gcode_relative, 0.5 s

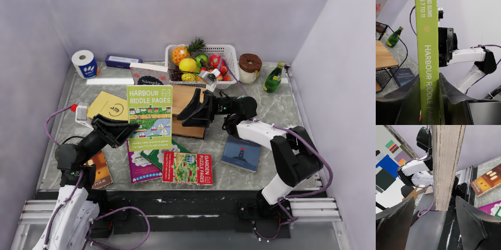R 218 -3 329, -20 96 22, 74 29 -61, 61. L 188 151 345, 57 -75 33, -72 -27 63, 23. Camera -185 2 969, 51 -2 -86, -1 -100 2

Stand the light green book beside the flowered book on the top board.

T1 G91 G1 X-0.3 Y-0.1 Z-0.7 A-0.1 B0.3 C-0.2 S61.5
T2 G91 G1 X0.4 Y0.3 Z-0.5 A0.0 B0.0 C0.0 S0.0
